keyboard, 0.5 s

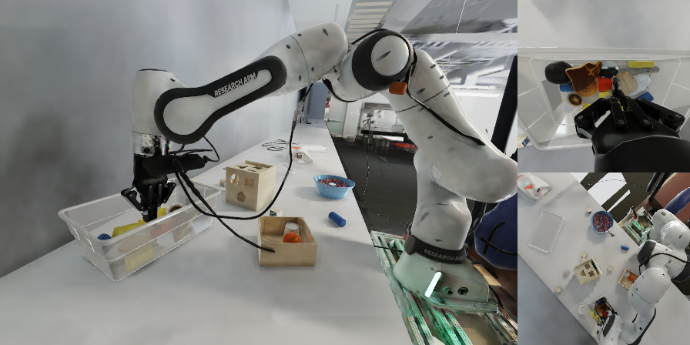R -261 283 500, -10 100 -1, -51 -6 -86, 13. Camera 358, 2 29 96, 100 -6 0

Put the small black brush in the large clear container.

> f1 s1 x13
